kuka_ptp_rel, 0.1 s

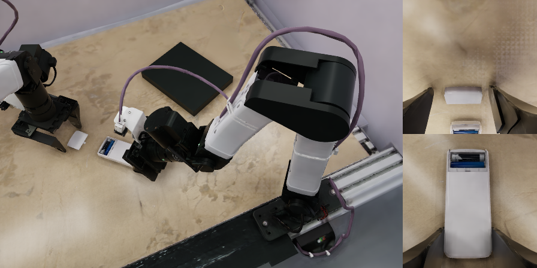R joints 50 96 28 36 2 -1, 264 -32 21, 59 59 -55, 72 -70 2, 54. L joints -23 133 107 -62 -4 -70, 400 114 18, 4 7 -100, 73 -69 -2, 73. Camera -133 -23 731, 48 -20 -86, -41 -91 -1

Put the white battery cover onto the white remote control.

R: GRIP(12.6)
L: GRIP(37.1)
